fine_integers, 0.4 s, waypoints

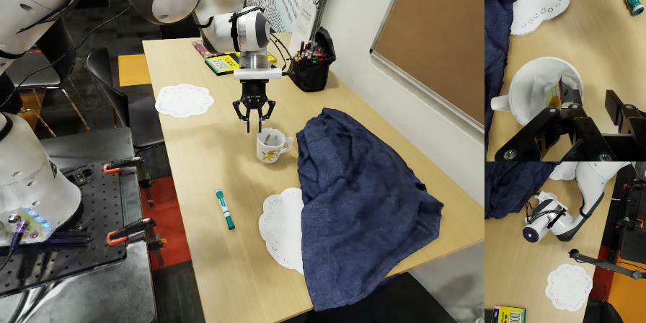R 569 125 106, -12 -55 -82, -93 36 -11, 33. Camera 252 -468 650, 30 62 -72, 93 -36 8
56868,12477,10639,14648,-22108,5741,3322

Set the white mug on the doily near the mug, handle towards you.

57626,10882,8553,14338,-22228,6160,3397
